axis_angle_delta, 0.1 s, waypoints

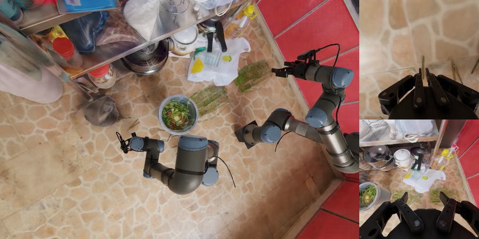R 374 -316 582, 51 0 -86, -2 -100 -1, 88. L 369 512 35, 0 0 -100, 99 -16 0, 14. Camera 415 509 1404, -4 -25 -97, -47 -85 24

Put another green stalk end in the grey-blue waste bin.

left position: 0.0 0.0 -1.5; gripper: 1.3
